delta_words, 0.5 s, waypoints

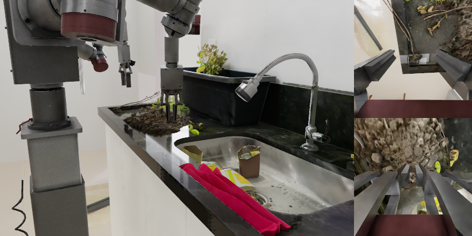R -23 274 1160, -1 98 22, 99 -1 10, 12. L -249 206 1499, 4 100 -2, 39 -3 -92, 82. Camera 326, 0 24 97, 100 0 0

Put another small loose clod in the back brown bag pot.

R right 170 down 6 near 88 tipnear 3 cw 5 tipright 9 close 6 L right 0 tipaway 0
